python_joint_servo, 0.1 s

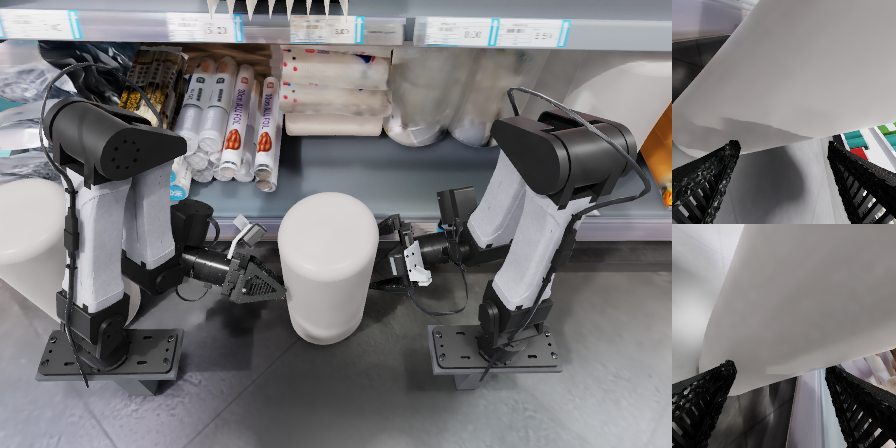R joints 14 102 10 38 -67 -99, 163 -111 24, 0 94 -33, 69 24 69, 94. L joints -33 118 8 72 62 -20, 113 52 21, -19 -94 -27, -60 -11 79, 94. Camera -252 -15 721, 58 -5 -81, -3 -100 4
right.servo_j([0.241, 1.777, 0.168, 0.655, -1.173, -1.731])
right.gripper.move(0.094)
left.servo_j([-0.581, 2.065, 0.145, 1.257, 1.088, -0.354])
left.gripper.move(0.094)

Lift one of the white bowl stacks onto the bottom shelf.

right.servo_j([0.313, 1.853, 0.121, 0.921, -1.164, -1.561])
left.servo_j([-0.635, 2.058, 0.208, 1.313, 0.992, -0.413])
